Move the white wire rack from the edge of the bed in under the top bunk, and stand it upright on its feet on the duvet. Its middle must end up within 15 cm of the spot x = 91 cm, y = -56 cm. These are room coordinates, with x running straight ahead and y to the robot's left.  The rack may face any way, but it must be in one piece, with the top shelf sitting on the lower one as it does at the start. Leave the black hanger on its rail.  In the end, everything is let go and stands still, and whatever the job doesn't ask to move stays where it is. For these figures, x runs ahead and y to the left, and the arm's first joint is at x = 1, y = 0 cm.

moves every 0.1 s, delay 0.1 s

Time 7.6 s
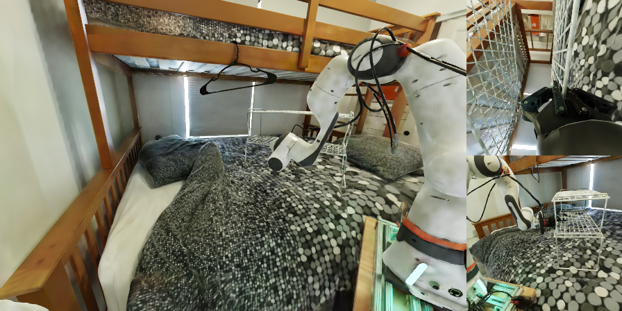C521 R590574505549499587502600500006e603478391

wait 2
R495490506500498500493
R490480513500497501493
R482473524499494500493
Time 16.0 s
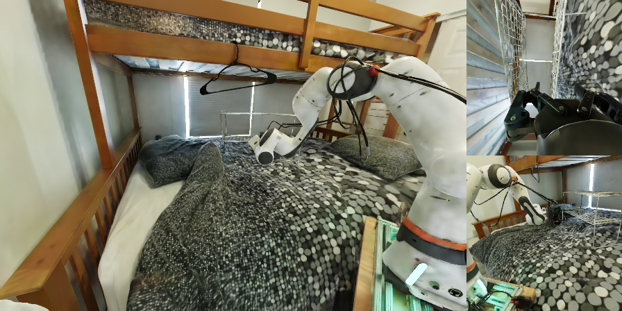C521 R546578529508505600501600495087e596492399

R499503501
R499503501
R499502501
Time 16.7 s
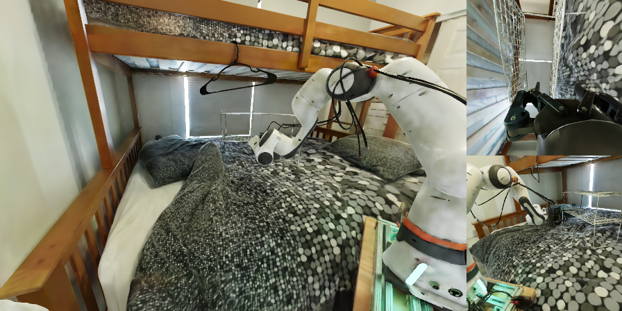C521 R546579530508505600501600495087e595492400

hold
hold
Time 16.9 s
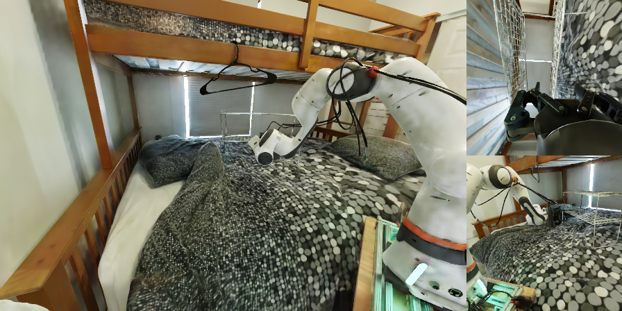C521 R546578530508505600501600495087e595492400

hold
hold
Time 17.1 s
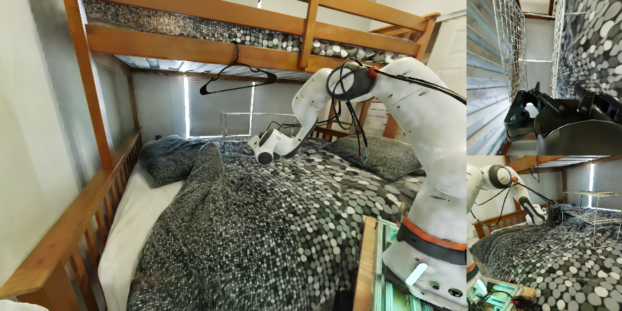C521 R546579530508505600501600494087e595492400

hold
hold
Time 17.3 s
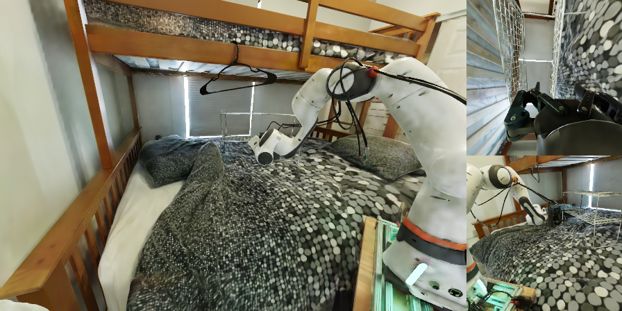C521 R546579529508506600501600494087e595492400

hold
hold
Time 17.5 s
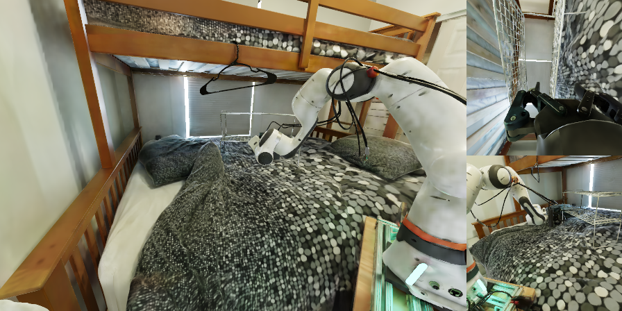C521 R546579529508506600501600494087e595492400

hold
hold
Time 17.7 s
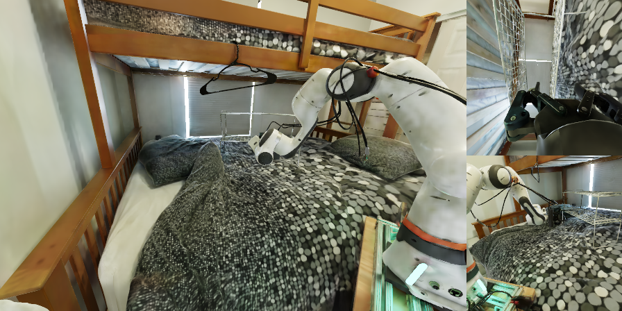C521 R546579529508506600501600494087e595492400

done
